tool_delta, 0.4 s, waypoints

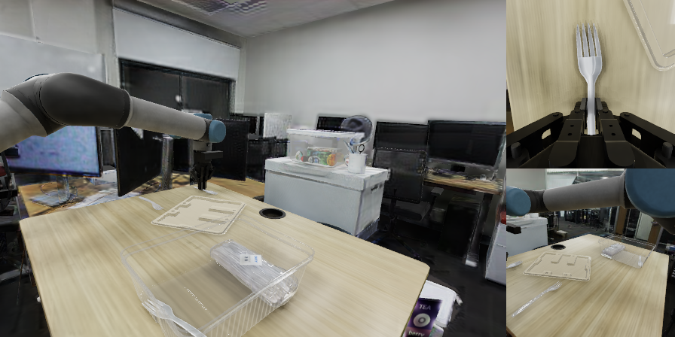R -202 316 1023, 0 100 0, -68 0 -73, 9. Camera 340, 1 22 98, 100 -5 0

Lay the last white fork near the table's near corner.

R502501482500500500533
